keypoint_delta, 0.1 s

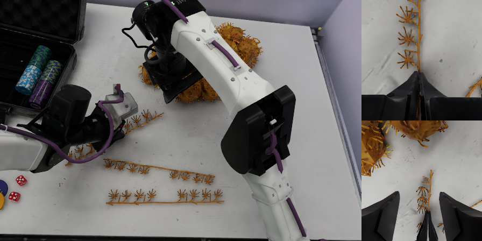R 41 619 420, 20 96 18, 57 4 -82, 55. L -56 694 332, 69 56 46, 56 -1 -83, 3. Camera 717, 11 87 48, 99 -13 0

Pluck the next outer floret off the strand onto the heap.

R479533497500508486484503466 L500500500498500504503500496
